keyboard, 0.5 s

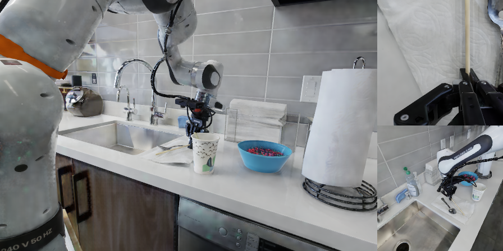R 19 274 841, -26 95 -18, -59 0 81, 5. Camera 294, 1 22 98, 100 -3 0

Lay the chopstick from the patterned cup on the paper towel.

> a1 x5
